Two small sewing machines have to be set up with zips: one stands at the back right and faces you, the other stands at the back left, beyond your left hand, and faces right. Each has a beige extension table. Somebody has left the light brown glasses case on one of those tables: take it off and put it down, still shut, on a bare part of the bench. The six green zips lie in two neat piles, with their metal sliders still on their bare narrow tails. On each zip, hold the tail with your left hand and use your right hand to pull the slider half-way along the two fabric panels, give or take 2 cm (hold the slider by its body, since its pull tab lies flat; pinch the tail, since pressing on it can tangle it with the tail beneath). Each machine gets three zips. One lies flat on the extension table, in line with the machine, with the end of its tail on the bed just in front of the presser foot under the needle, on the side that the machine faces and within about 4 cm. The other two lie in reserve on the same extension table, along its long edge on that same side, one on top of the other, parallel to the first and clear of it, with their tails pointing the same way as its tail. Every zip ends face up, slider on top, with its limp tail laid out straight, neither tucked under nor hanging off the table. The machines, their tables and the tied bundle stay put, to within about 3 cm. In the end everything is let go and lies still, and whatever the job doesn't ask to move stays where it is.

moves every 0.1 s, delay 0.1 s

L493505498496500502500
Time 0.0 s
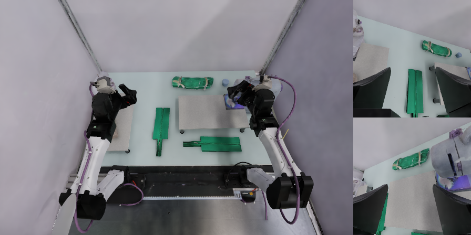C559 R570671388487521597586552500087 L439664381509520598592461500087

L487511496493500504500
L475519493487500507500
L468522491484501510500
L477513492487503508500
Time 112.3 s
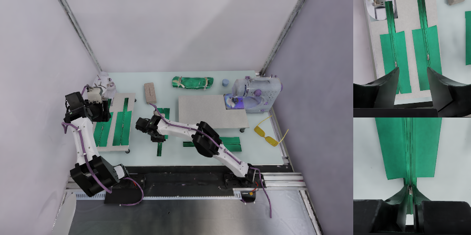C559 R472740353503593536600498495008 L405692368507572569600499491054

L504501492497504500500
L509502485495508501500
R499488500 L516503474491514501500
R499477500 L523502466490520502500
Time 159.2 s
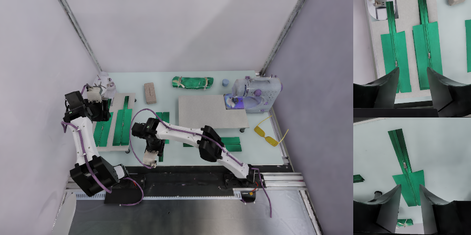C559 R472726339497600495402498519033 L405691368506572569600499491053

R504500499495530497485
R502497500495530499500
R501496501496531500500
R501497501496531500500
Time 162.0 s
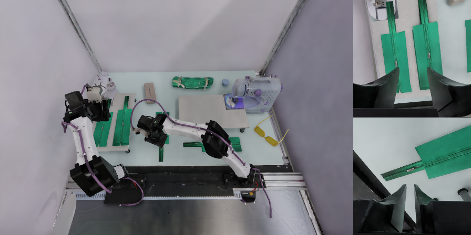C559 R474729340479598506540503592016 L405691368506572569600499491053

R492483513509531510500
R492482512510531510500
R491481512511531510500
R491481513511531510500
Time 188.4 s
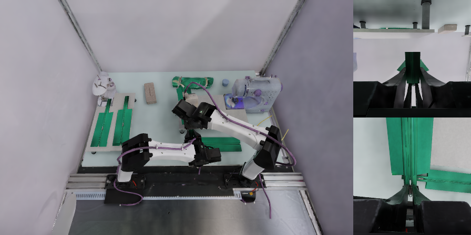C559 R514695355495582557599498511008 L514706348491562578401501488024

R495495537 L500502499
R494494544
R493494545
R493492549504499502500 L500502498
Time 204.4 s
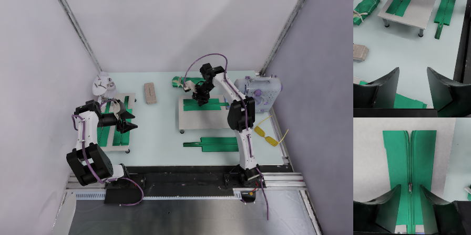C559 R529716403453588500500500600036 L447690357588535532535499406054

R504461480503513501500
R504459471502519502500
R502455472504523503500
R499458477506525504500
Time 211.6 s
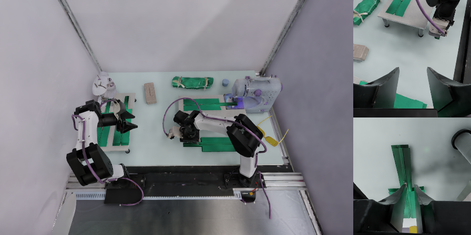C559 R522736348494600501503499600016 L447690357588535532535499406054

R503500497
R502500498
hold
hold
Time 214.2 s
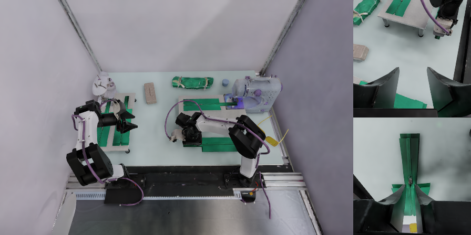C559 R525737345496600499501501600016 L447690357588535532535499406054

R498508502
R499508501
R500509500
R501510499
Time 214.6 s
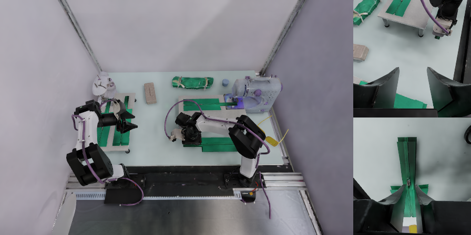C559 R524737346495600500501500600016 L447690357588535532535499406054

R502511498
R503511498
R504511497498500498500
R504511497498500497500
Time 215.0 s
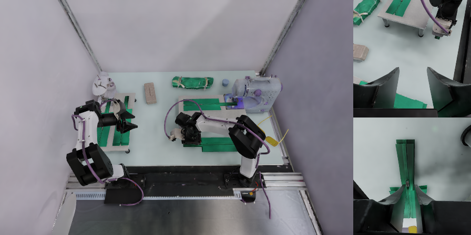C559 R523737346494600501501499600016 L447690357588535532535499406054

R505511496497500497500
R505510496497500497500
R505509496498500497500
R504508497498500498500
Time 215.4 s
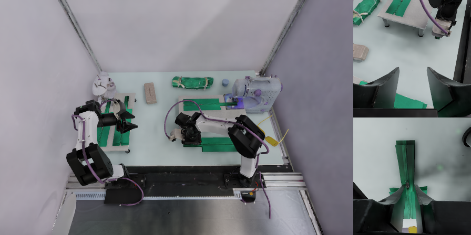C559 R523738346494600501501499600016 L447690357588535532535499406054

R504507497
R504507497
R504506497
R502500498
R501494499500500500500
R503495497499500499500
R505495495498500498500
R506495494498500498500
R505495494
R504495494
R504495495
R504495495
R505495495
R504495495
R504495496
R502496497
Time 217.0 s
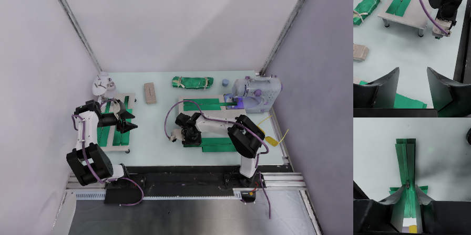C559 R525738345496600500501500600016 L447690357588535532535499406054

R500496499
R498496500
R497496502
R496496502
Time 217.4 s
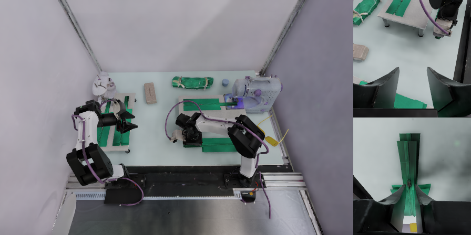C559 R526737344498600498501502600016 L447690357588535532535499406054

R497497502
R497498502
R498500502
R498500501
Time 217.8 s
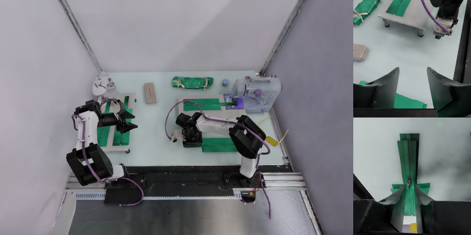C559 R525737344497600499501501600016 L447690357588535532535499406054

hold
R498499498500499500500
R497499496
R497502497
R498505497
R498505498
R498505498
R498505498
R498506498
R498508498
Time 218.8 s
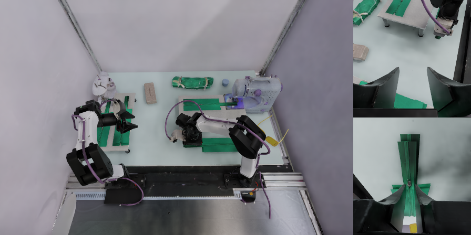C559 R525737344496600499500501600016 L447690357588535532535499406054

R498507498
R498505499
R499505498
R500505498
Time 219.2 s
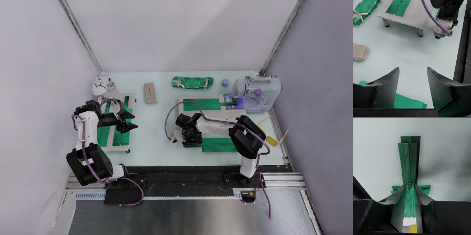C559 R525737344496600499500501600016 L447690357588535532535499406054

R500505498
R500504498
R500503499
R501503499
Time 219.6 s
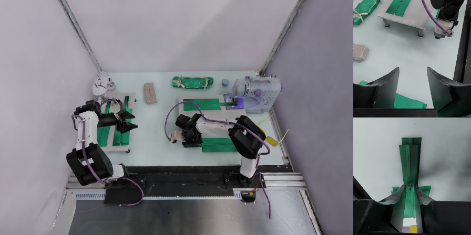C559 R525738344496600499500501600016 L447690357588535532535499406054

R501503500
R501502500
hold
hold
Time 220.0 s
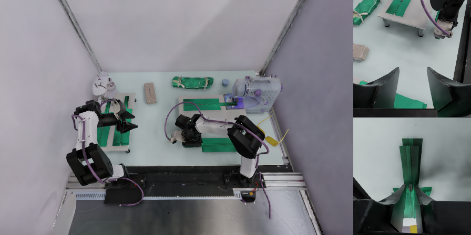C559 R525739344496600499500501600016 L447690357588535532535499406054

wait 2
R500496500
R500493500
R503492500
R505490500
R504490501
R504491501
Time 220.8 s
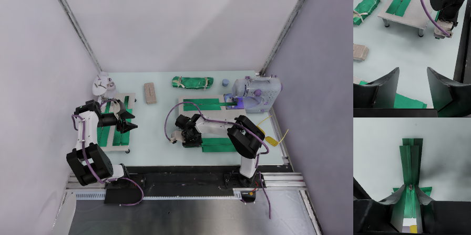C559 R525739343497600499500501600016 L447690357588535532535499406054

R502491501
R502491501
R502491501
R502491501
R501491501
R500492501
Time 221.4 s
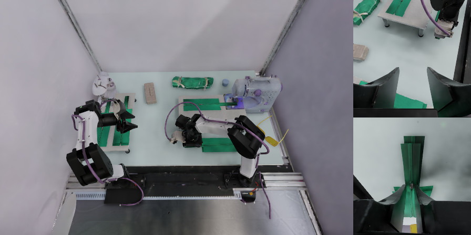C559 R525738343497600498500502600016 L447690357588535532535499406054

R500495502
R500498502
hold
hold
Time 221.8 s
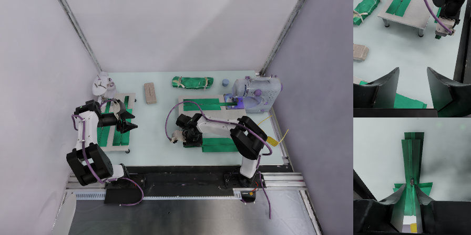C559 R526736343496600499500501600016 L447690357588535532535499406054

hold
hold
hold
hold
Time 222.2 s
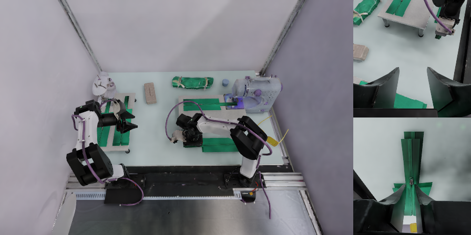C559 R526736343496600499500501600016 L447690357588535532535499406054

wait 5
R500503501
R502505501
R503507501500499500500
R504508500
R503510499
R503510497
R504511496
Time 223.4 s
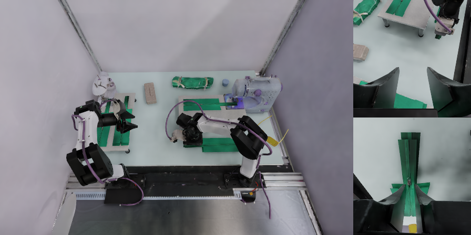C559 R526736344495600500499500600016 L447690357588535532535499406054

R505512495
R506513495
R506513495
R506512495498500498500
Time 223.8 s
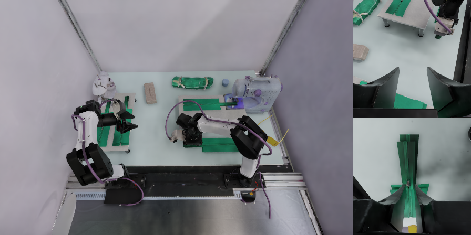C559 R525737345494600500499499600016 L447690357588535532535499406054

R507512494498500497500
R507512494498500497500
R507512494498500497500
R506510495498500497500
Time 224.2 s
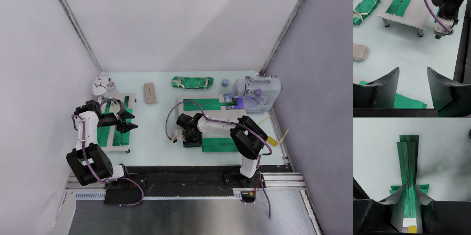C559 R526737344495600500499500600016 L447690357588535532535499406054

R503507497
R501504499
R501503499
R501503499
R501502499
R501502499
R502502500
R502502500
R501501500500500500489
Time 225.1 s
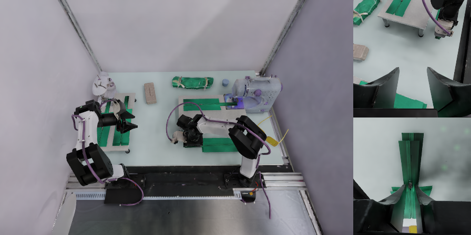C559 R526739344496600499499501600016 L447690357588535532535499406054

R500500499500500500489
R500500498499500500493
hold
hold
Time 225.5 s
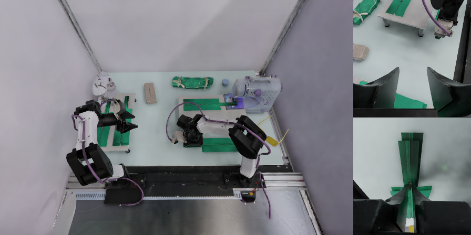C559 R527739344496600499499500600008 L447690357588535532535499406054

hold
R499489498 L511500496500503498500
R499478498 L522500491501506496500
R499464499499500502500 L536501486502510493500
R498451500500500505500 L546501480501512491500
R496442502501500507500 L547500480501512489500
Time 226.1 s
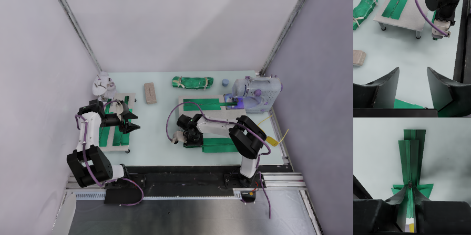C559 R527737343498600497499503600008 L453690355590533527528500404054

R495436503502499511500 L547499484501510488500
R495433503503499513500 L547500487500509488500
R496436501502499513500 L546500489500508488500
R493441499502499515500 L546498493500507489500
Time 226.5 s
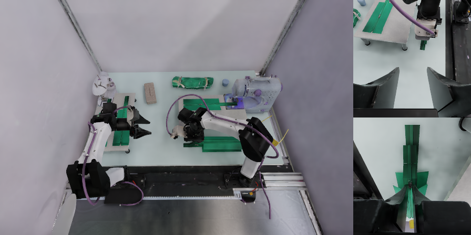C559 R526725344490600498499502600008 L467692348595526516516499401054

R489445499501499517500 L547498496500507489500
R488449499501498518500 L546498498500506490500
R483448500501498522500 L546499501500503492500
R480448501502498524500 L543499505501500494500
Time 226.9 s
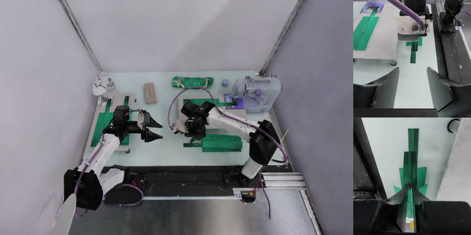C559 R524714344479598497500503600008 L482694343598518504505497400054

R482454500503498521500 L533499509502497496500
R480454500503498522500 L526500511502495497500
R479456501504497522500 L519501512502494498500
R478456503504498523500 L517503508502495499500
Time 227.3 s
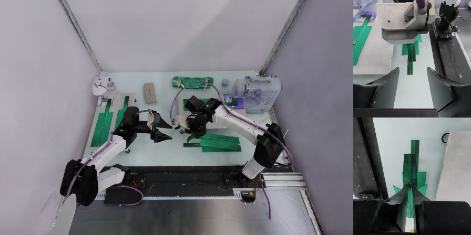C559 R520708343466594494499506600008 L492693343599514500501497400054

R478456505505498523500 L513505506501495499500
R479457505506498521500 L509505505501495499500
R480460505506498519500 L506505505501495499500
R482462505506498518500 L504506505501496500500
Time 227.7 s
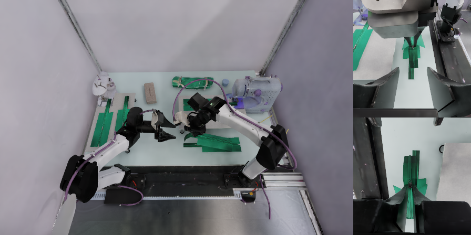C559 R517704343454589493498507600008 L496693343599513501501498400054

R483462505506499517500 L503506504500496500500
R484462505507499517500 L502506503500497500500
R486463504507499516500 L502505503500497500500
R487464504506499515500 L502505503500497500500
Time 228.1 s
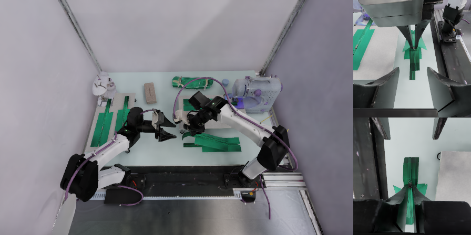C559 R514701344447585493497507600008 L497694344599513502502498400054

R489467503505500513500 L502505502500497500500
R491470503505500511500 L501504502
R492471502505500510500 L500503502
R493472502505500509500 L500501502
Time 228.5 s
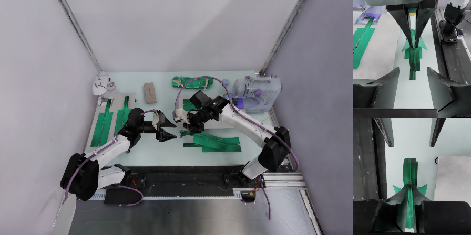C559 R513700344444582493496506600008 L497695344599513503504497400054

R494472502505500509500
R494472502505500509500
R494474503505500508500
R495480503504500506500
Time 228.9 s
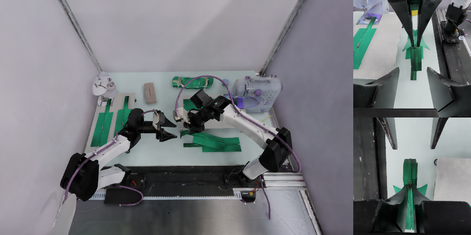C559 R512696344440580494496504600008 L497695344599513505505498400054

R497491502502500503500
hold
R501505500
R501505500
